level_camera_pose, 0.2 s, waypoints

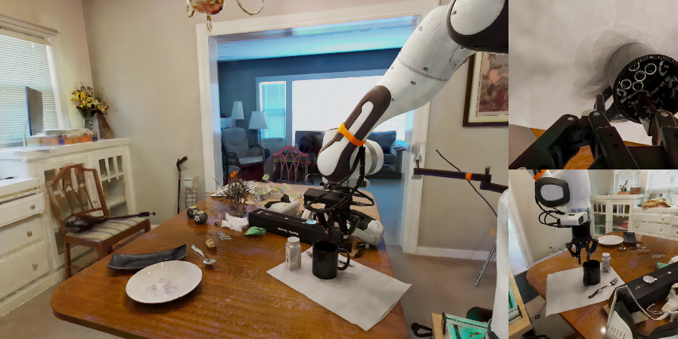R 253 390 822, 2 100 -1, -75 2 66, 37. Camera 519, 0 19 98, 100 1 0
R563597456502600499425502566037

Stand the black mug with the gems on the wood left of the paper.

R563597454501600501426500567037
